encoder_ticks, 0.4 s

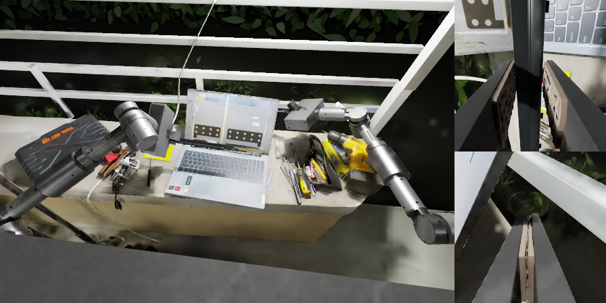R joints 137 -96 -74 -40 68 55 -77, 781 -119 124, 46 75 -48, 85 -53 0, 0. L joints 65 97 -64 -104 -3 90 45, 576 263 145, 50 -3 -86, -86 7 -51, 19. Torso joints 28. Base. Head 7 51. Camera 85 9 722, 62 7 -78, 12 -99 0
3611,956,1203,1587,2822,2673,1174,0,2783,3151,1324,864,2015,3077,2565,19,28,0,0,2048,2127,2633

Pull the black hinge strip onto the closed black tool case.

3630,948,1206,1622,2825,2660,1157,0,2810,3101,1261,806,1943,3115,2617,14,28,0,0,2048,2126,2633
